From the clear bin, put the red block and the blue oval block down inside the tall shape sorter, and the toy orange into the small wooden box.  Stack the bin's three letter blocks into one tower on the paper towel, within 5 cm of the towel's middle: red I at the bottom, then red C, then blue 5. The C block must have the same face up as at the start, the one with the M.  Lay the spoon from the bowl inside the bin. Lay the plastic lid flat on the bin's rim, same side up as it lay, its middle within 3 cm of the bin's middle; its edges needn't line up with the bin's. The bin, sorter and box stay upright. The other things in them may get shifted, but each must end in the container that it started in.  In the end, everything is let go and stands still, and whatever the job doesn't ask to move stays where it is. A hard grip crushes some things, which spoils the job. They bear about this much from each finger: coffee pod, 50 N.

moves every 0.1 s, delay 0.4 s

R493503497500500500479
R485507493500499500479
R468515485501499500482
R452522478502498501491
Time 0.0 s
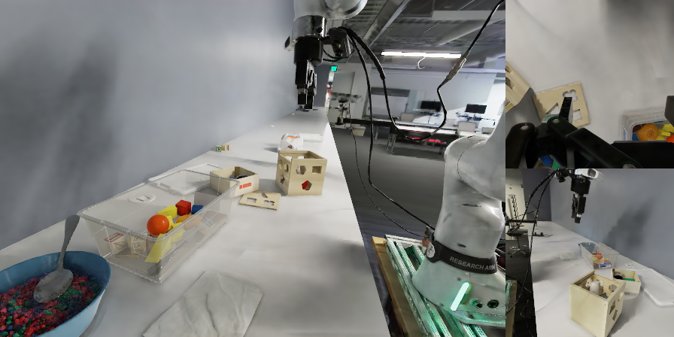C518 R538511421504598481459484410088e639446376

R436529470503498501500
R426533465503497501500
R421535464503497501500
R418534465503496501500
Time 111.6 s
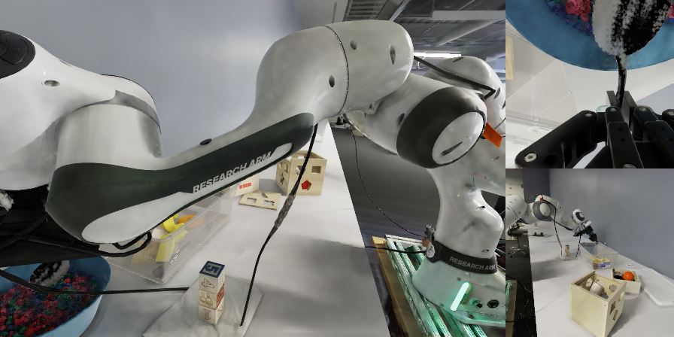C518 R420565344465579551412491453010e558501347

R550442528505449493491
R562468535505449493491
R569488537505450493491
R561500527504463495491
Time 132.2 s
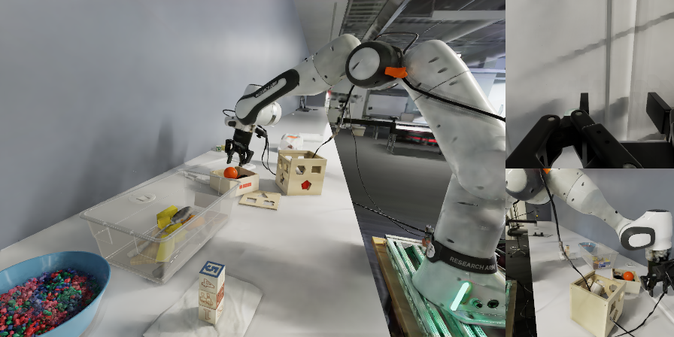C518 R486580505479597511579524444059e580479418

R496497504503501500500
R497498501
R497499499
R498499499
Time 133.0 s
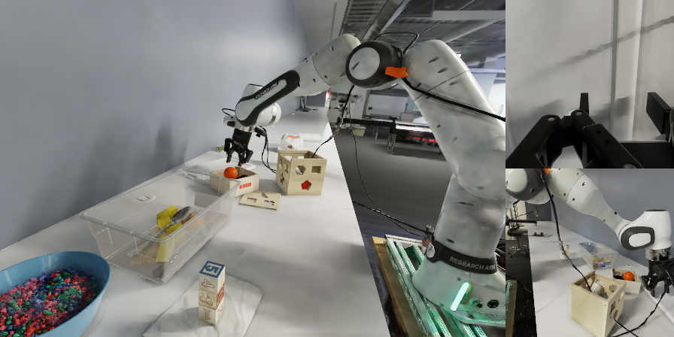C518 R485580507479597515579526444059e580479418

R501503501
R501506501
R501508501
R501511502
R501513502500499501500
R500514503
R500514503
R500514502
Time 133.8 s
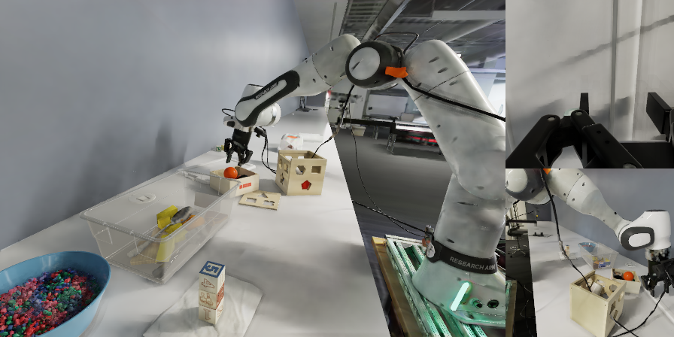C518 R485580506479597515579526444059e580479418

R499513502
R499512502
R499511502
R499510502
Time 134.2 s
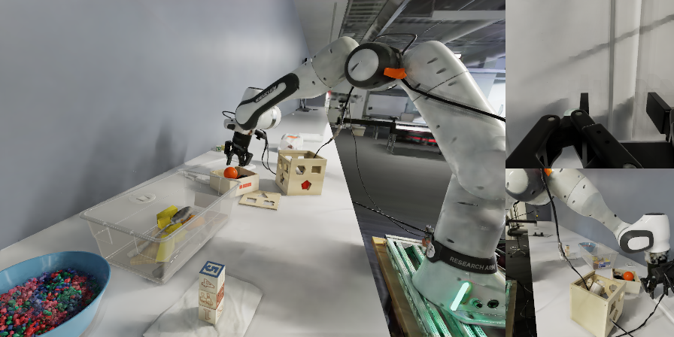C518 R485583507479597515578526444059e580480419

R499510502
R499510502
R499510502
R500510502
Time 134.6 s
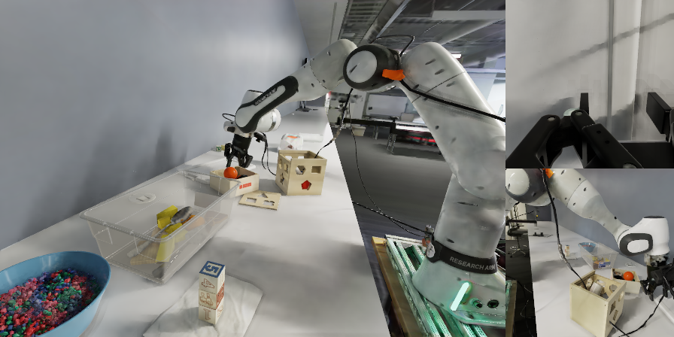C518 R485585507479596515578526444059e579481419

R500510502
R500510502
R499511501
R499511501
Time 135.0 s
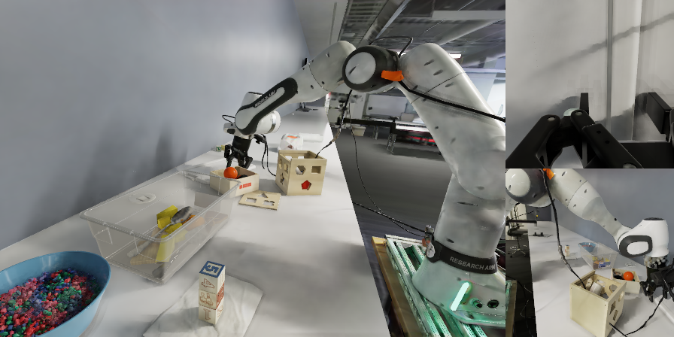C518 R485587507479596515578526444059e579482420

R500511501
R500500500500500500500
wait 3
R500503500500500500460
R500506500500500500460
R500506500500500500460
R500507500500500500460
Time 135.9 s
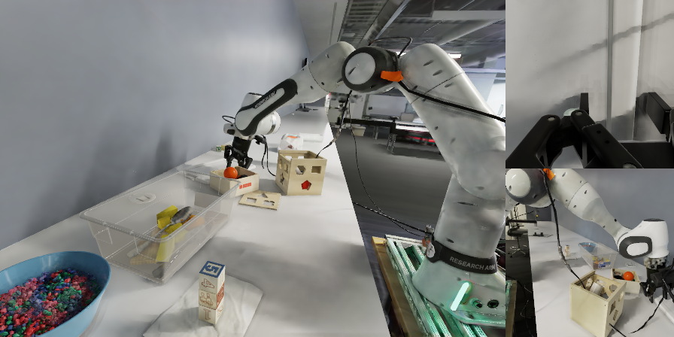C518 R485587507478596516578527444059e579482420

R500507500500500500463
R500506500500500500473
R501507499500500500474
R501507499500500500474
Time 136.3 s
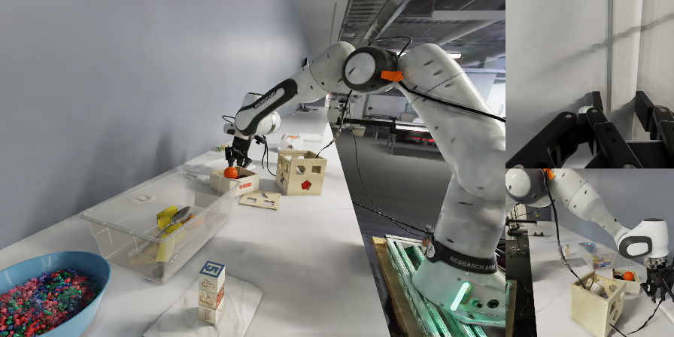C518 R485587507478596516578527444032e579482420

R501507499500500500474
R501507499
R501507499
R501507499
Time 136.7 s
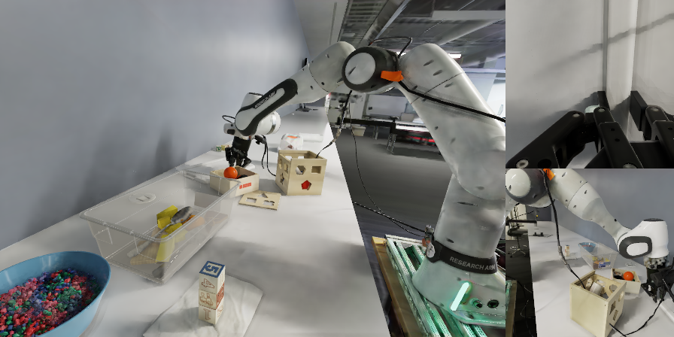C518 R485587507478596516578527444027e579482420

R501507499
R501507499
R501502499
R501498499
R501494499
R501489499
R501485499
R501480499
R501473498
R502467497
R503461495
R503458494
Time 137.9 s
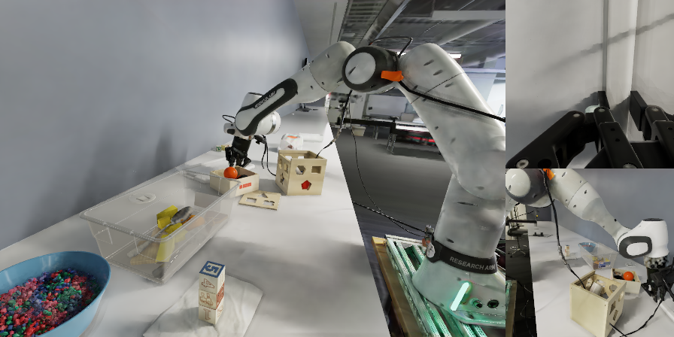C518 R485587507478596517578528444026e579482420

R503456491
R503456489
R503456485
R503457482
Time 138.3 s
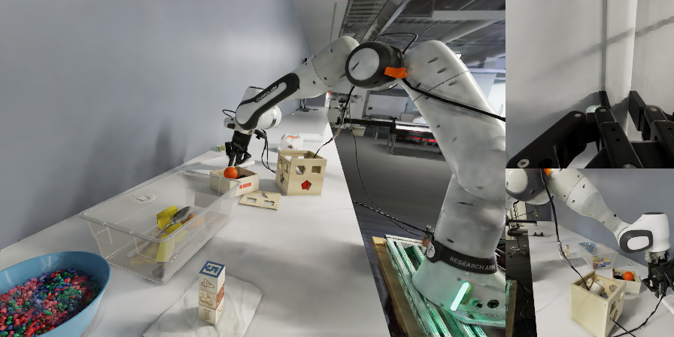C518 R484580507477596517578529444025e580479418

R504458477
R505458472
R506461465
R507462459
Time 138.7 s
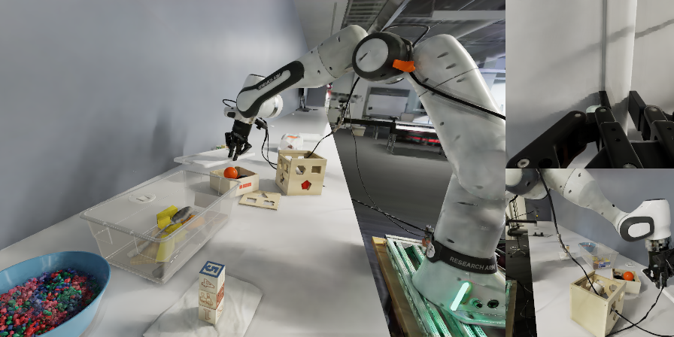C518 R484569505477596517578529444025e583475416

R508467450
R509470444499499498490
R510476437
R510481432499498499490
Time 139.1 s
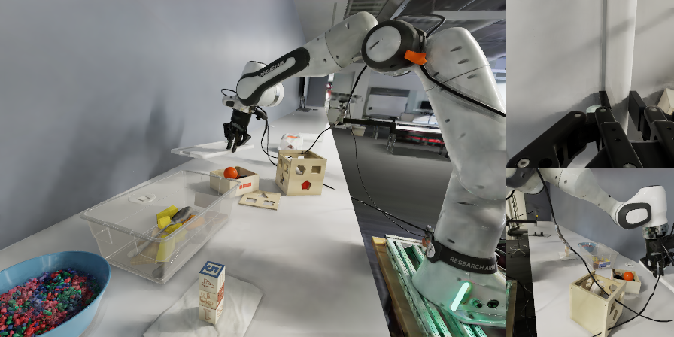C518 R482559499477596517578529444025e585469411

R510485429
R510488428500498500490
R509490429501497501490
R508490430501497502490
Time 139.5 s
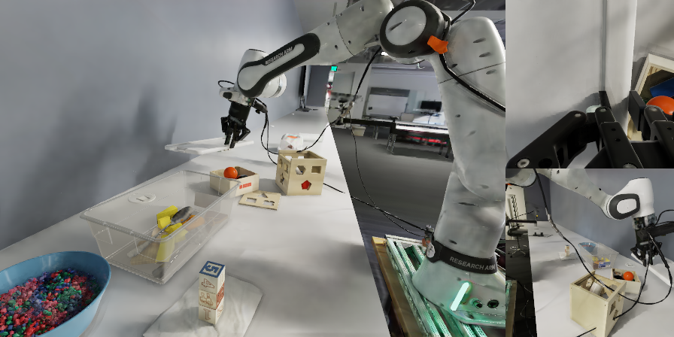C518 R481552484477596516579528445025e589463404

R508490431501497502490
R508490432502498502490
R508490432502498502490
R507489432502497502490
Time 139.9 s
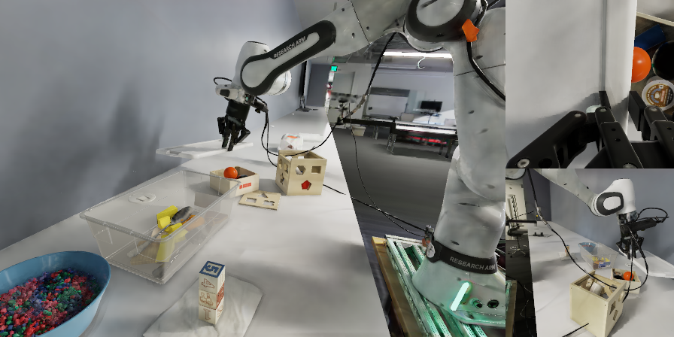C518 R481551463477596515580527447025e595457395

R507489433501497502490
R506489434502497503490
R506489435502498503490
R505490436502498503490
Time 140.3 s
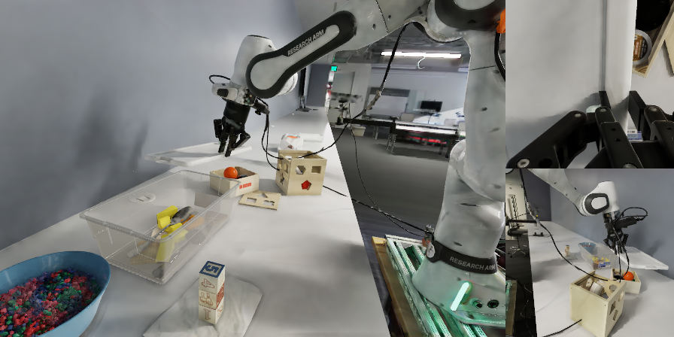C518 R481551442476596515582528450025e601452388

R505490436501498503490
R504489437501497503490
R503490437501498502478
R503491437502498502485
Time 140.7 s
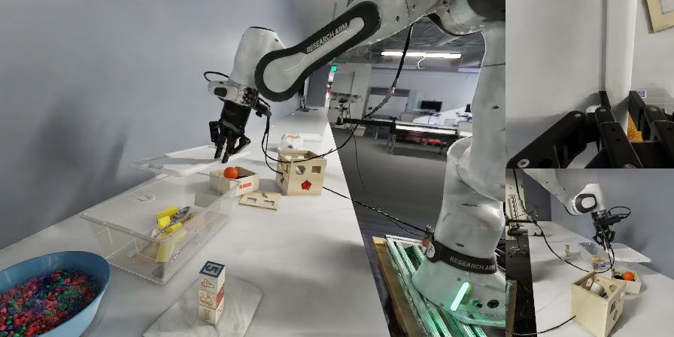C518 R481550421474595515583530453025e606450382

R503495438502498502492
R500500500500500500500
R500500500500500500500
R499499514
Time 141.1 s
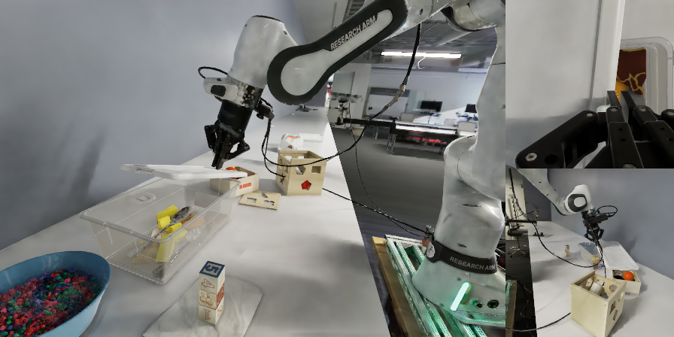C518 R481549401472595514584532456006e610448378

R498498506
R497498501
R497498501
R497498501
